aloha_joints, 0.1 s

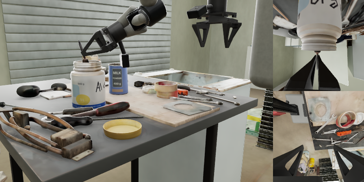R joints -54 73 -76 -142 -7 58 -57, 298 -176 202, -1 0 -100, 100 2 -1, 89. L joints -73 -2 -117 -64 -29 62 -82, 500 171 177, 28 80 -52, -94 34 0, 6. Camera -194 450 221, 81 -55 -22, -56 -83 0
[-1.278, -0.029, -2.046, -1.121, -0.507, 1.085, -1.438, 0.06, -0.940, 1.267, -1.321, -2.471, -0.128, 1.005, -1.000, 0.99]

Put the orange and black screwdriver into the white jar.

[-1.250, -0.041, -2.054, -1.089, -0.518, 1.089, -1.432, 0.00, -0.937, 1.266, -1.326, -2.475, -0.129, 1.011, -0.995, 0.98]
